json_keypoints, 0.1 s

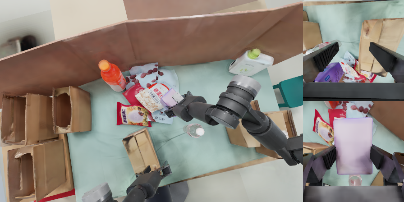R 567 -206 226, 24 11 -96, 41 -91 0, 59. L 335 -71 215, 3 -34 -94, -8 94 -34, 73. Camera 526 -94 868, 11 -4 -99, -27 -96 0
{"right": {"points": [537.9, -218.8, 341.9, 550.8, -170.1, 226.1, 583.5, -242.2, 226.4]}, "left": {"points": [332.5, -30.5, 327.7, 331.6, -28.0, 199.1, 339.4, -114.8, 230.8]}}

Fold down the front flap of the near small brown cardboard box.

{"right": {"points": [538.1, -218.9, 341.1, 552.4, -173.5, 225.2, 581.9, -239.0, 225.5]}, "left": {"points": [333.2, -31.5, 329.6, 332.7, -28.0, 200.6, 340.6, -116.6, 233.0]}}
